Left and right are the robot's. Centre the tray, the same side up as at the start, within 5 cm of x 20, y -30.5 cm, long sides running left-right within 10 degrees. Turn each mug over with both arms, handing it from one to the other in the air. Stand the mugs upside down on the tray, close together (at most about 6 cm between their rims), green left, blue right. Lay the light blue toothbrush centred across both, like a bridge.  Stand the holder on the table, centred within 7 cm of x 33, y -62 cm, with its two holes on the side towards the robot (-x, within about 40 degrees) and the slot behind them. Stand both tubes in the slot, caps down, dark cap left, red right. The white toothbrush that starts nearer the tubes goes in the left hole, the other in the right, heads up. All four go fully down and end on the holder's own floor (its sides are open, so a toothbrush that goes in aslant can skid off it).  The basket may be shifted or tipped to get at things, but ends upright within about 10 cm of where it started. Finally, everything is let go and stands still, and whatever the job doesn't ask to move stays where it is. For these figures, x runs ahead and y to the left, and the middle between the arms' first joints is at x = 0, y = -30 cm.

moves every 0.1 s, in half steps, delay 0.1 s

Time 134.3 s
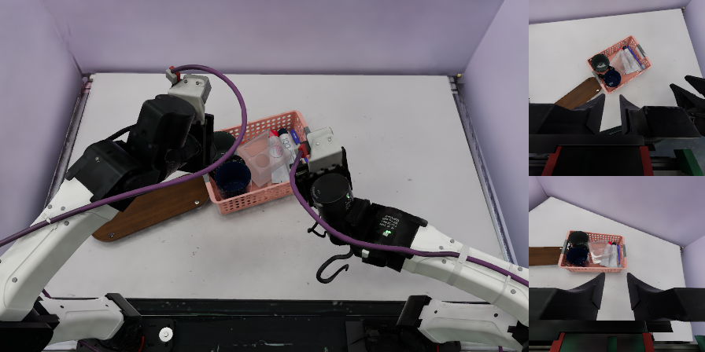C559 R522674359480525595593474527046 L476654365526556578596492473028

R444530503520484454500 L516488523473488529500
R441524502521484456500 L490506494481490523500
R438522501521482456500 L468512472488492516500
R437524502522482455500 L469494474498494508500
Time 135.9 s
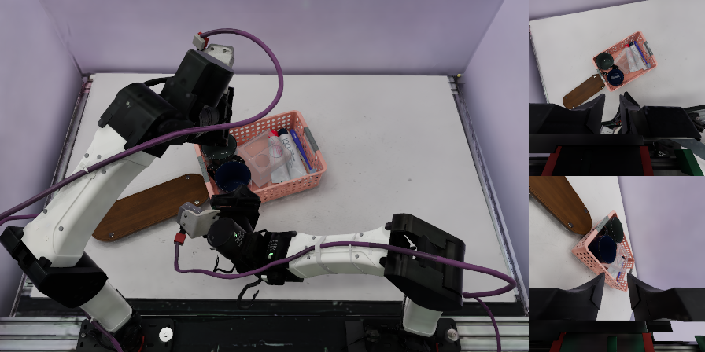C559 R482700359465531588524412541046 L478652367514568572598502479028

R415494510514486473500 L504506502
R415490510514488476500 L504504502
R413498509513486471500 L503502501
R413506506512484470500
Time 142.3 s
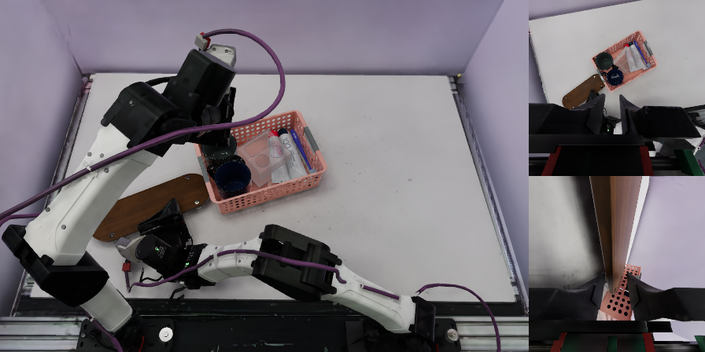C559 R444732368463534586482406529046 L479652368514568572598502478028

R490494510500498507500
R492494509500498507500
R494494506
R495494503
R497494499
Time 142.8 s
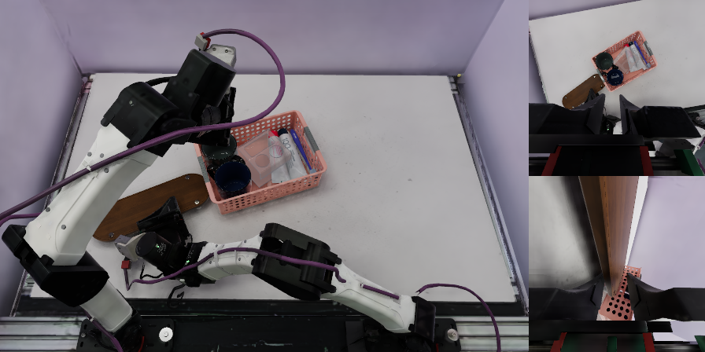C559 R443731369461534586484406530046 L479652368514568572598502478028

R497496499
hold
hold
hold
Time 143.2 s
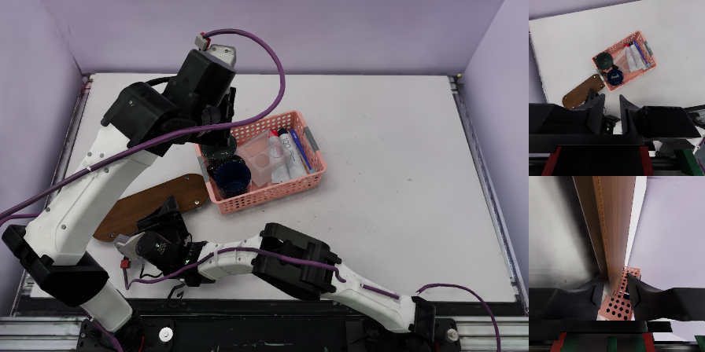C559 R443731369461533586485406529046 L479652368514568572598502478028

R501498497500500500460
R500498500500500500460
R500498500500500500466
R505508497498500497484
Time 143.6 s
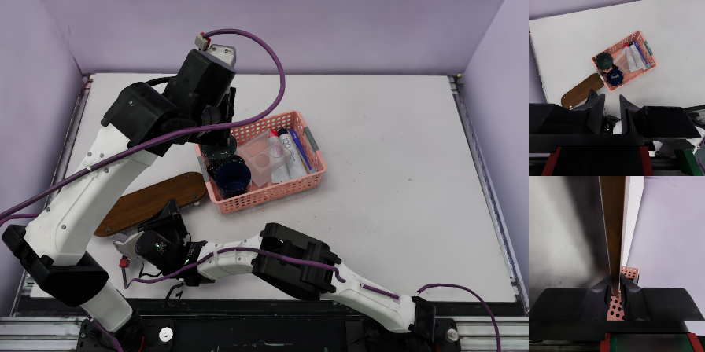C559 R442729370460531586486405527016 L479652368514568572598502478028

R506516494495500496485
R506516494495500496485
R506516494495500496485
R507516496
R507516496
R507516496
R507516496
R507516496
R507516496
R507516496
R509516495
R499500498
R492484502
R484458505499500498490
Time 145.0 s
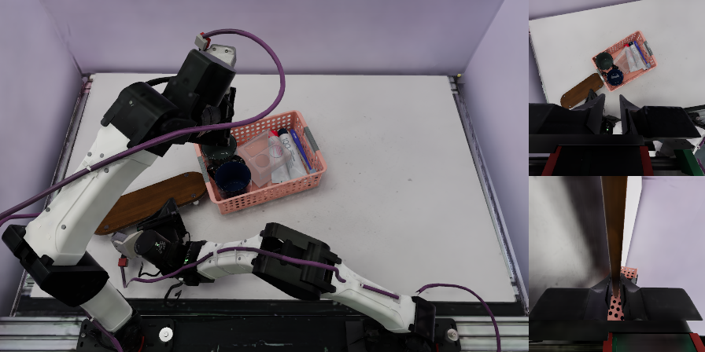C559 R442729370461532586486405528015 L479652368514568572598502478028

R481438507503500498490
R479392508514500504490
R479350508524498509490
R479358508525498511490
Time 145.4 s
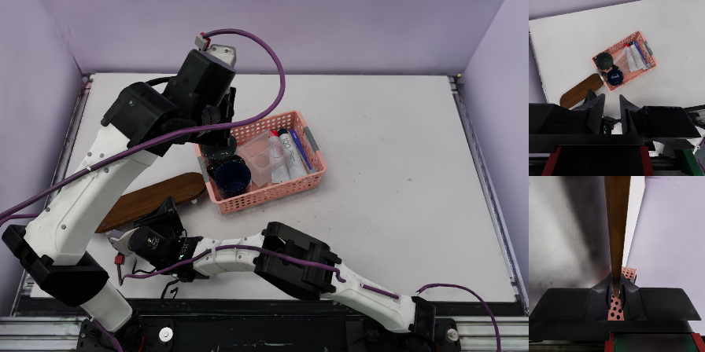C559 R441727370462535586484406531014 L479652368514568572598502478028

R490328503530500515490
R493332504528502516490
R493338504527502519490
R492346507525504523490
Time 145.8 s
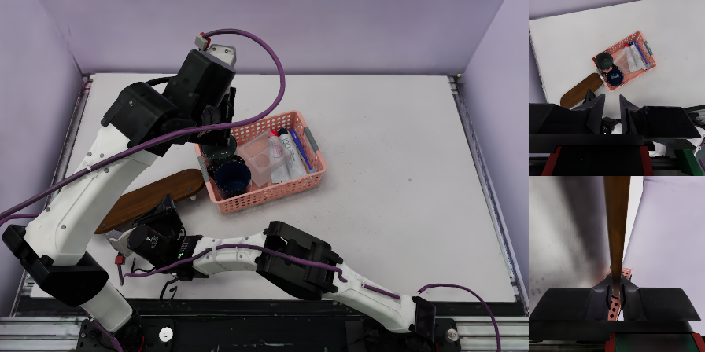C559 R441723370462534586478406528014 L479652368514568572598502478028

R492358507523504524490
R503328501528506528490
R502330499528506528490
R500336500526508529490
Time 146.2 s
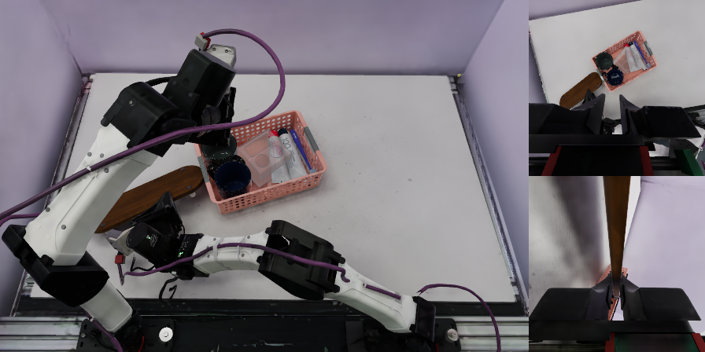C559 R441721370461534586476407527014 L479652368514568572598502478028

R497340506525510532490
R498344513525510532490
R499354514524510533490
R522358499524514533490
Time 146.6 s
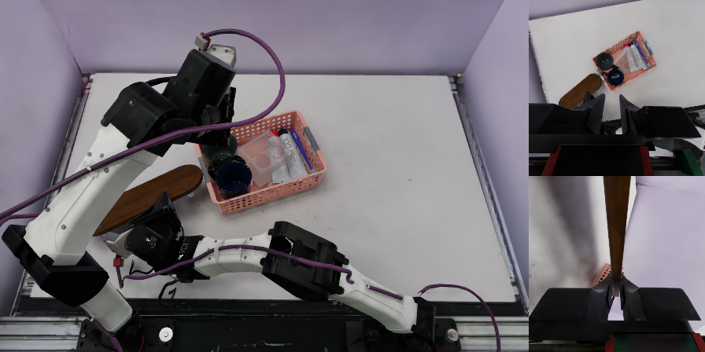C559 R441716368461531586476406523014 L479652368514568572598502478028

R547366482521516532490
R554392473517514529490
R564432463513514522490
R562466455508512518490
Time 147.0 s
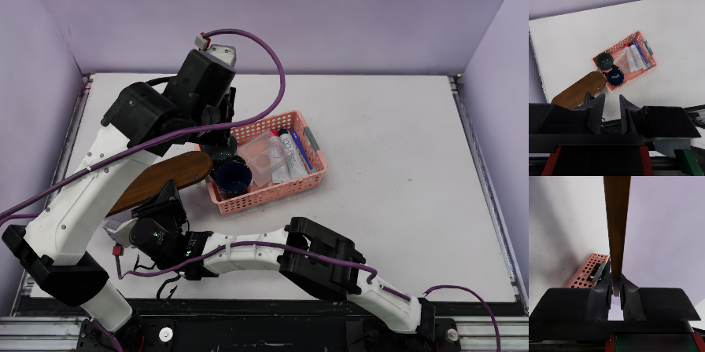C559 R449699367465520592486402517014 L479652368514568572598502478028

R569494448505512513490
R551498461503510512490
R552488463503512517490
R557482462503512521490
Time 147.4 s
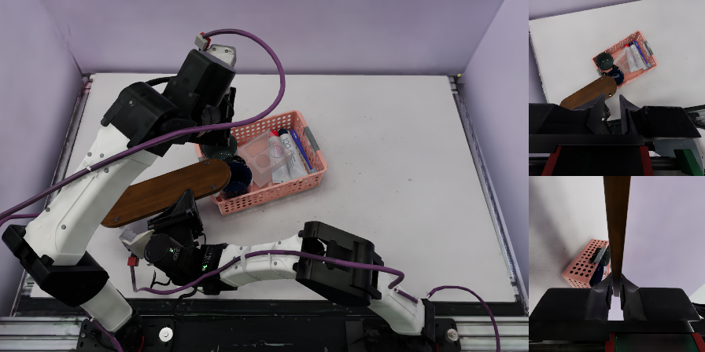C559 R459700360470520593483403516014 L479652368514568572598502478028

R574484457502514520490
R558486464502512520490
R555488463502514520490
R560496460503514517490
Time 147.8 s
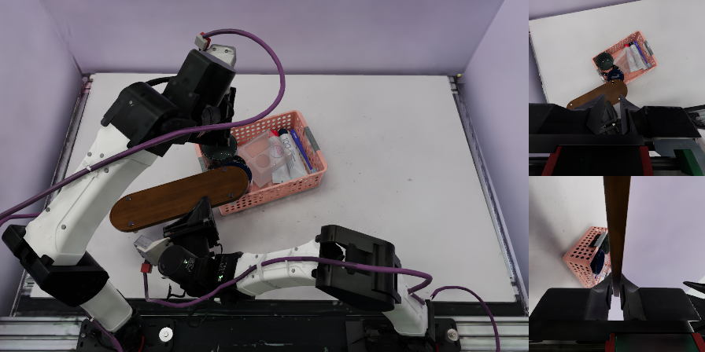C559 R470697353474518595488402516014 L479652368514568572598502478028

R577508453502516511490
R563508461501512509490
R563506461501514509490
R570508462501516509490
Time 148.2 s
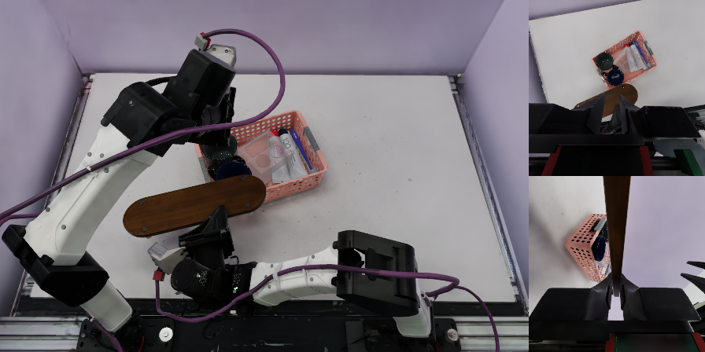C559 R478697348478517596491402516014 L479652368514568572598502478028

R585514455501518506490
R568516463502514503490
R572524465499516503490
R577532469498518501490
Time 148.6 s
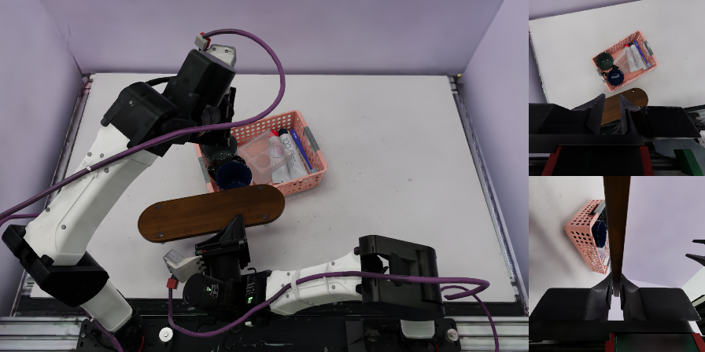C559 R487696342482517597495402517014 L479652368514568572598502478028

R586540469497518499490
R592554475495518496490
R594566482493518495490
R587570491493518495490
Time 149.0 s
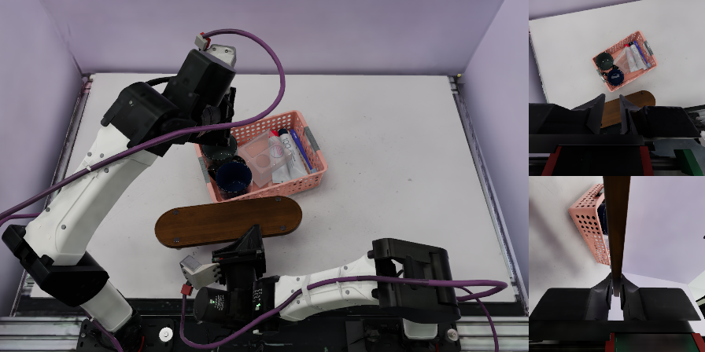C559 R497701338487522597497403522014 L479652368514568572598502478028

R583580500490518494490
R573584506488514495490
R563586509485512495490
R553580511485510495490
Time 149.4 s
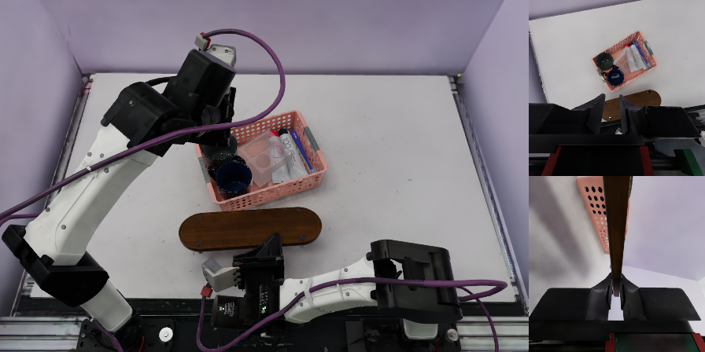C559 R508710337493528596497404527014 L479652368514568572598502478028

R539572512489510497490
R527564507492508498490
R520560507495506499490
R516560504495504496490
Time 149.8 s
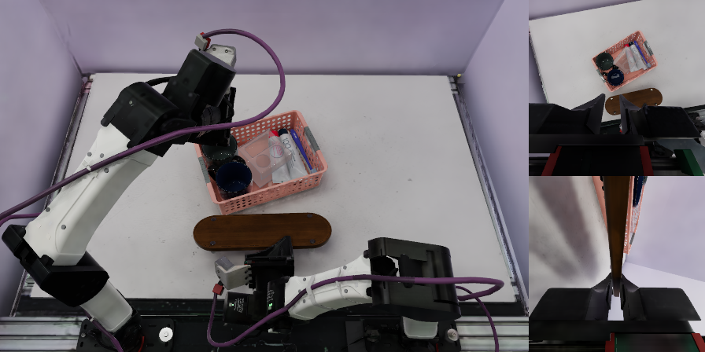C559 R511716338496532595500405532014 L479652368514568572598502478028

R514560504498504492490
R514560504499502491490
R514558504499502491490
R515556503499502491490
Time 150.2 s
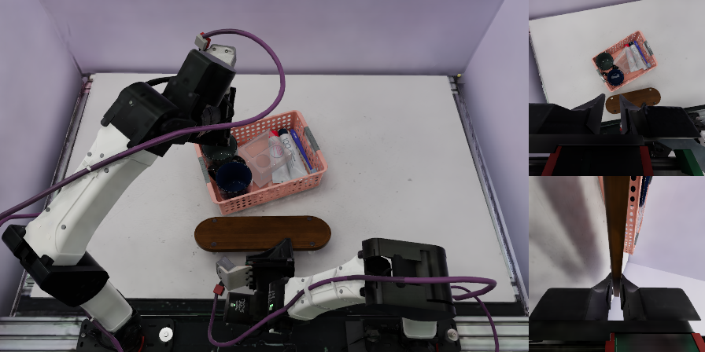C559 R512720338495533594501406533014 L479652368514568572598502478028

R514552504498502489490
R512548505500502488490
R514544504499502487490
R515540503499502487490
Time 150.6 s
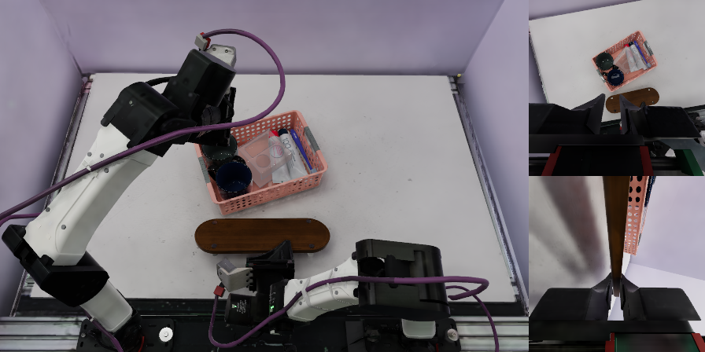C559 R511722338495533594502406533014 L479652368514568572598502478028

R518536503499502487490
R518534503499504487490
R518534503501504486490
R518534503501502486490
R518530503499502487490
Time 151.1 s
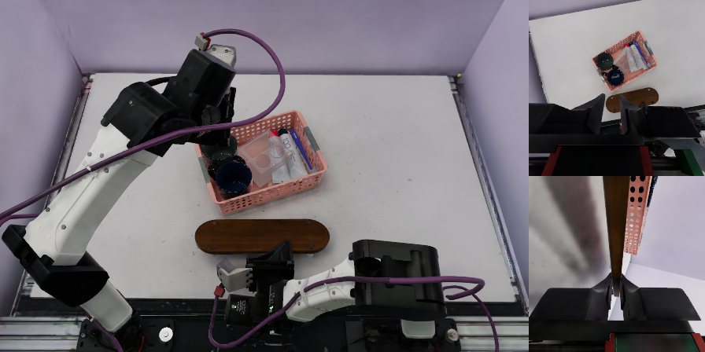C559 R512724338496534594500406534014 L479652368514568572598502478028

R514518504500502493490
R505506501
hold
hold
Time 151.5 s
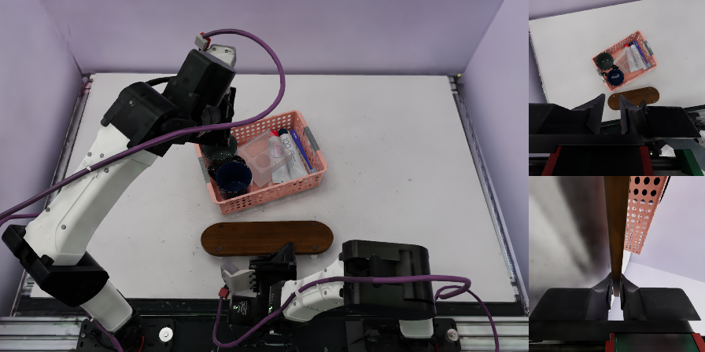C559 R514726339498534594497406534014 L479652368514568572598502478028

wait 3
R499502498502500499533 L508528509
R500504500502500499533 L515556517
R500506500502500499530 L518568522
R500508500 L524568530
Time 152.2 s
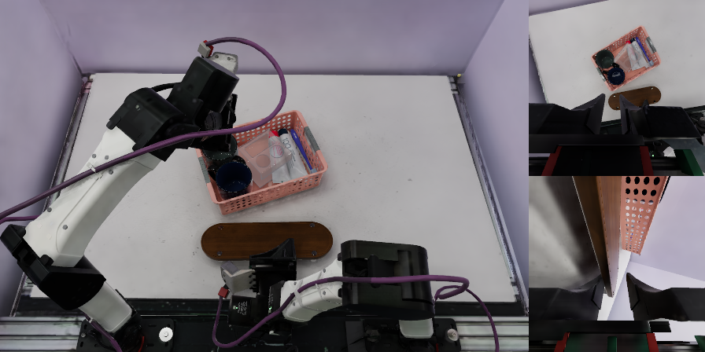C559 R513727339498533594498406533046 L478661368512571569598505478028

R500510500 L531562537508498493500
R502512499 L530552536509498492500
R502512499 L531554537508498491500
R503512498 L530556540511500491500
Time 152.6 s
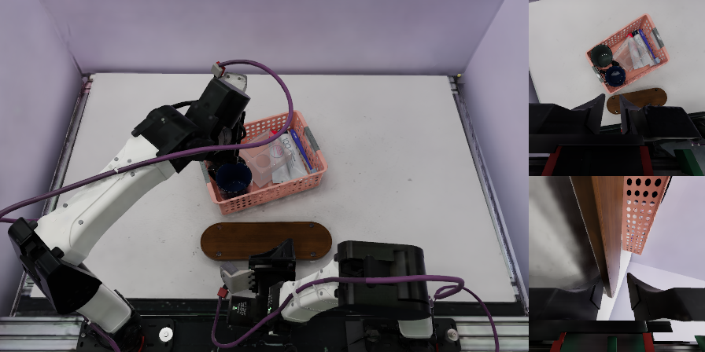C559 R513728339498533594499406533046 L482674371512571569597505478028

R503512498 L529554539509500492500
R506512494 L529558539509500492500
R506510490 L531558542509498492500
R506510487 L529560541508498493500
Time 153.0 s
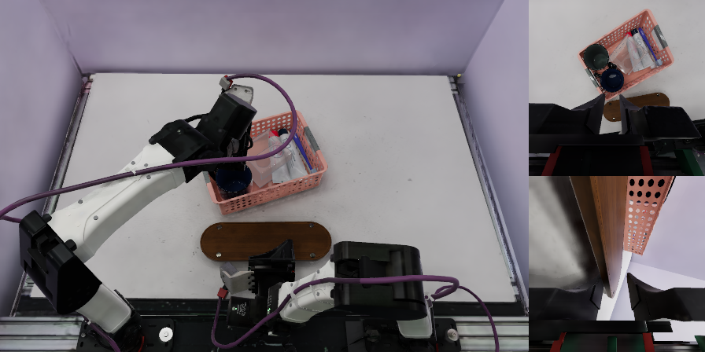C559 R513729339498533594500406533046 L484683374513570570598504478028

R506504474499500494500 L529572541506498494500
R506500459499498491500 L531580545504498495500
R503496454499498491500 L529578541
R504474459499498494500 L530580543
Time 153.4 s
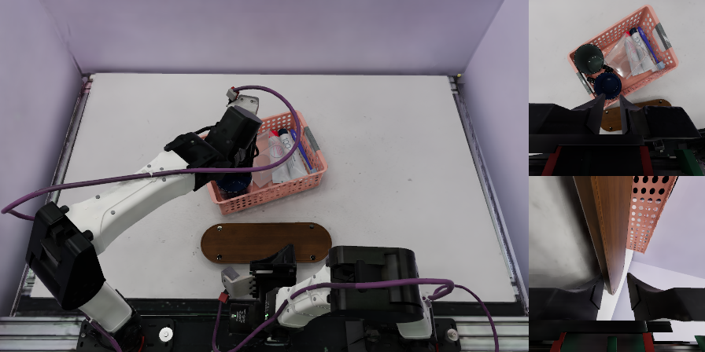C559 R512730334497532595500405532046 L488696378513570570598503478028

R509462467499502494500 L527576542
R513454471498502492500 L526574541504498495500
R511460480498502492500 L519552533
R510452485497500495500 L514528524
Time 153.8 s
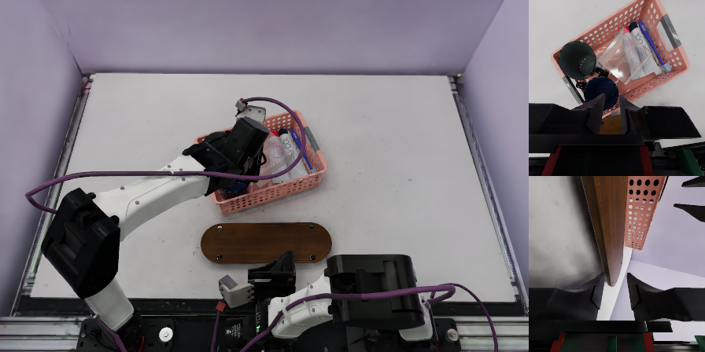C559 R513727331498532595499405532046 L490706380513570570598503478028

R510448490 L508508518
R504442491 L505504516
R499444491 L501508513
R501452490 L499508510
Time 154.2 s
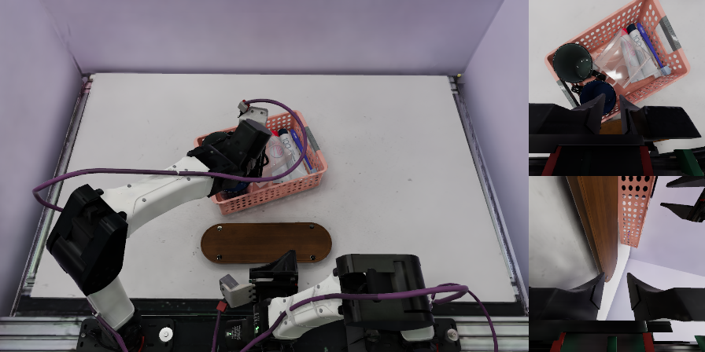C559 R513721330499532595500405532046 L492706382515568572598502478028

R504458491497498495500 L500510507
R504462491497498495500 L499510505
R501462490 L498508504
R499462491 L498504501
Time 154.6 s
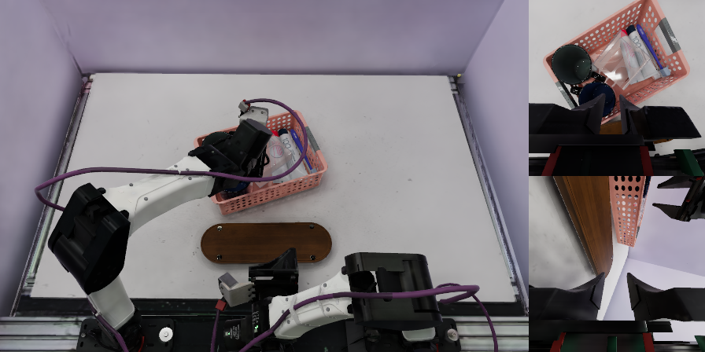C559 R513718330499532595499405532046 L492707383514568572598502479028

R502464492
R502470492
R503474494
R500478493
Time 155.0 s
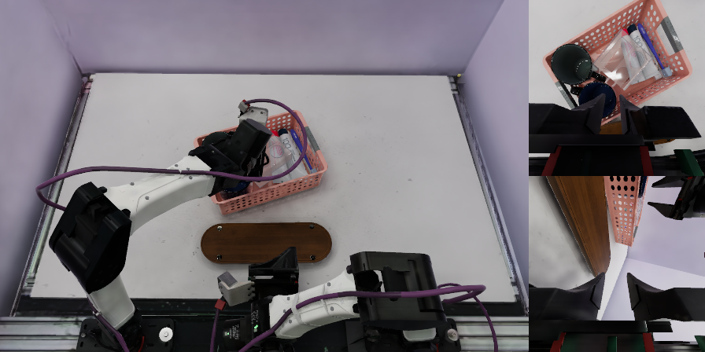C559 R514716329499532595499405532046 L492707383514568572598502479028

R499480494
R499480494
R499480494
R499484494
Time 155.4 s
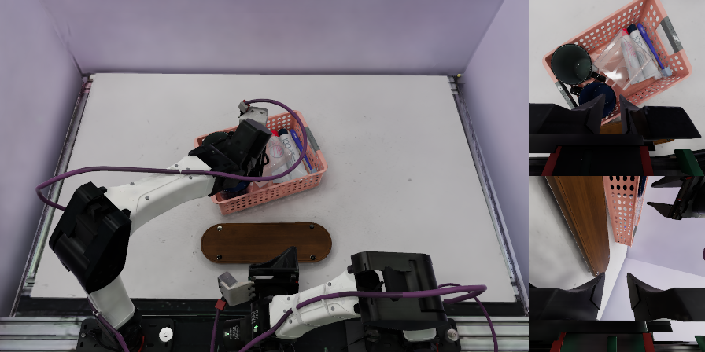C559 R513714329499532595498405532046 L492707383514568572598502479028

R500490496
hold
R503506498
R502508499
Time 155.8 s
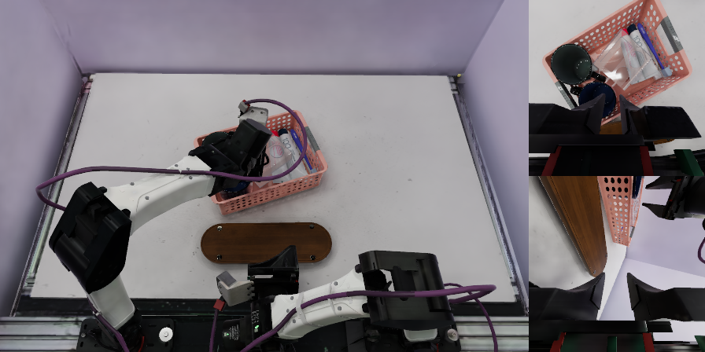C559 R513712329498532595498405532046 L492707383514568572598502479028

R502508499
R501508497
R502506499
R500506500
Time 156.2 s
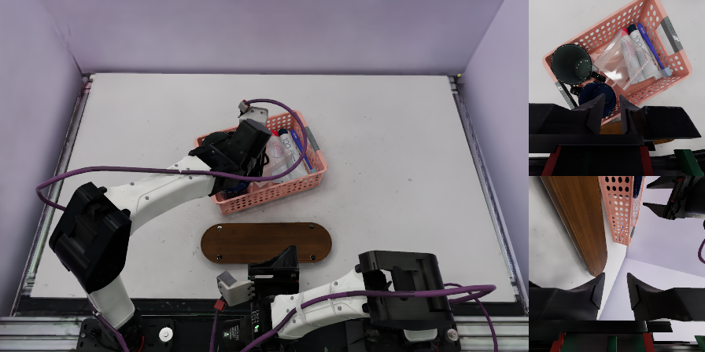C559 R513713329498532595498405532046 L492707383514568572598502479028

R500504500
hold
hold
hold
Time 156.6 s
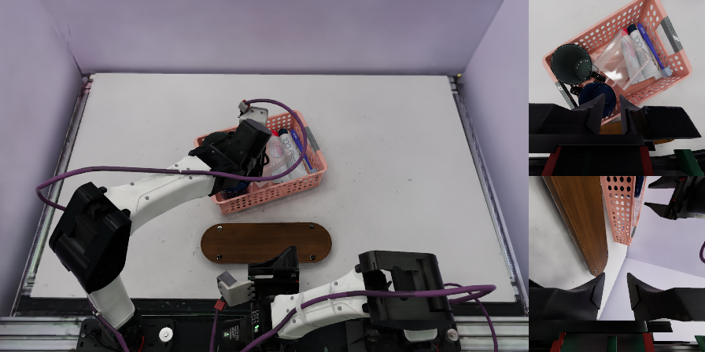C559 R513713329498533594498406533046 L492707383514568572598502479028

L501518502
L504532502
L504536502
L505540504
L506540506
L506538506
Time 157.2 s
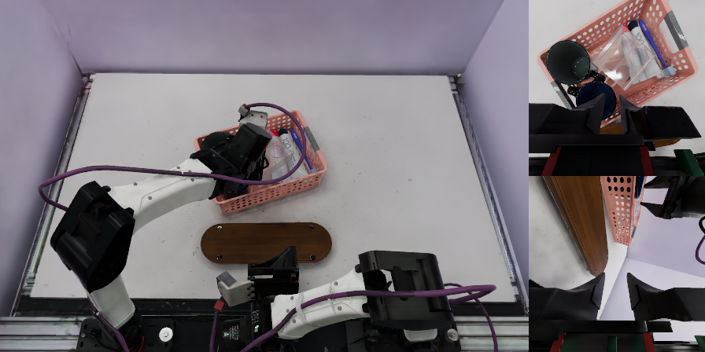C559 R513713329498533594498406533046 L492711383514568572598502479028

L505532504
L503528505
L503528505
L502530503
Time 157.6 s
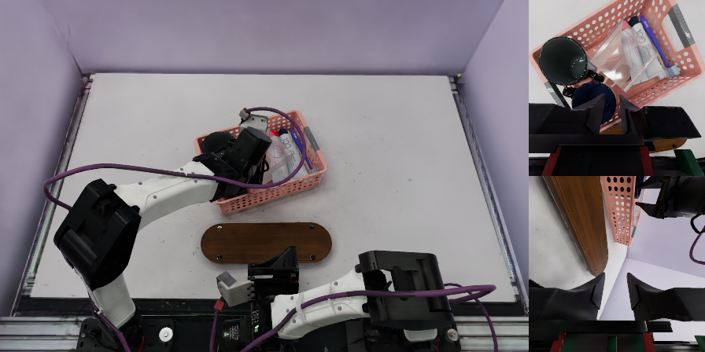C559 R513713329498533594498406533046 L492714383515568572598502479028

L502534503
L502532503
L502524503
L502518503
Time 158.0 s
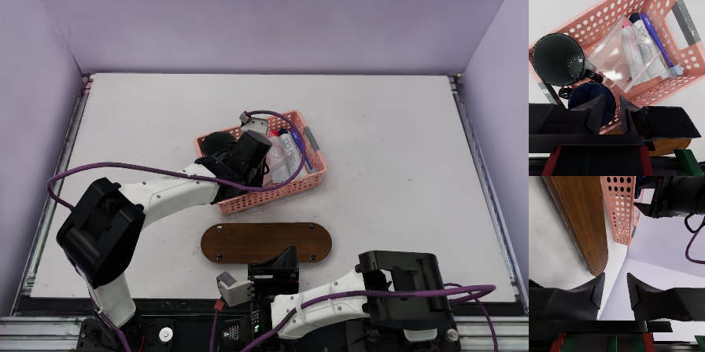C559 R513713329498533594498406533046 L492717383514568572598502479028

L501514502
L501514502
L500514500
L500514500
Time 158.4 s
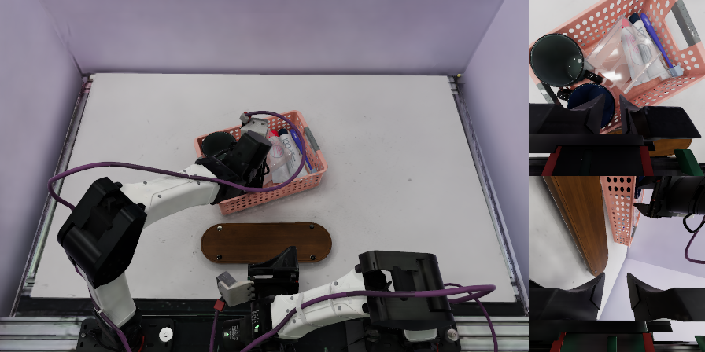C559 R513713329498533594498406533046 L492717383515568572598501479028

L500510500
hold
hold
hold
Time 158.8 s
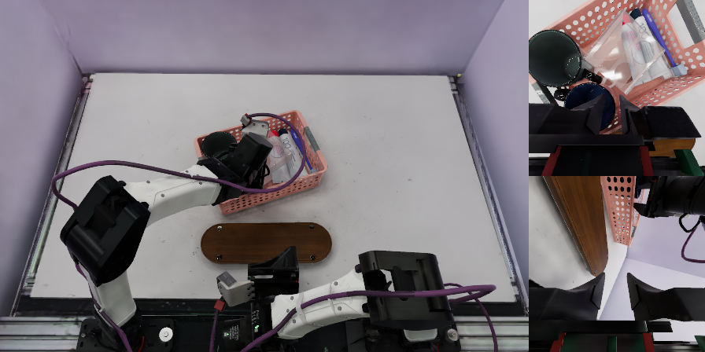C559 R513713329498533594498406533046 L492719383514568572598502479028

hold
L498498501503500501472
L498498501503500501472
L498498501503500501482
L498498501501502502492
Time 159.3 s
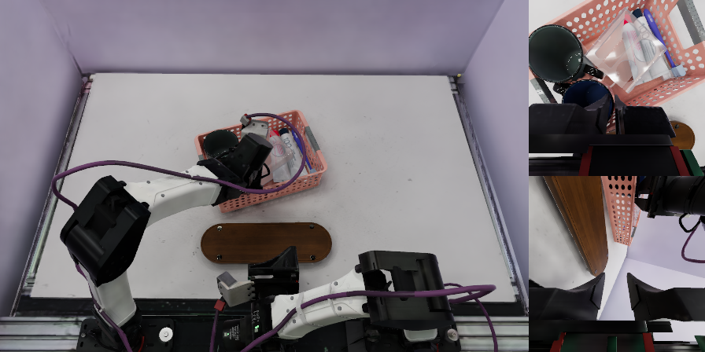C559 R513713329498533594498406533046 L492719383514568572598502479008

L498498501501502502493
L498498501501502502493
hold
hold
hold
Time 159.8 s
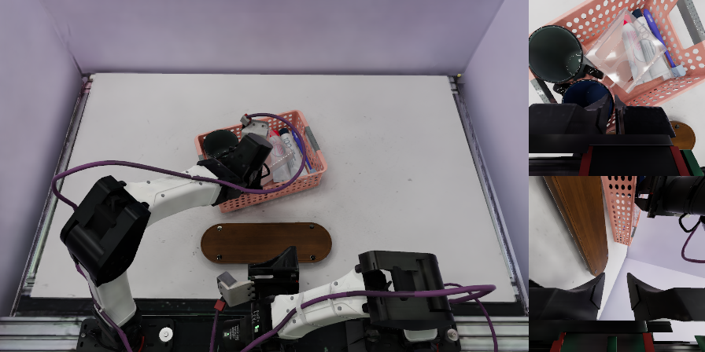C559 R513713329498533594498406533046 L492719383514568572598502479008

hold
R500500500500500500510 L500482504503500498493
R500500500500500500510 L503468510508500498493
R500500500500500500508 L503444510508500498493
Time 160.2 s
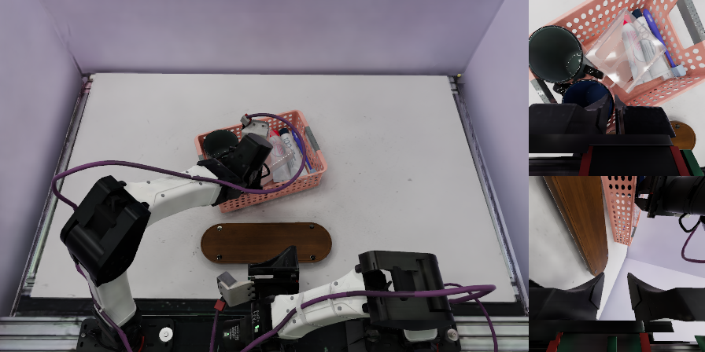C559 R513713329498533594498406533055 L492719383514568572598502479008

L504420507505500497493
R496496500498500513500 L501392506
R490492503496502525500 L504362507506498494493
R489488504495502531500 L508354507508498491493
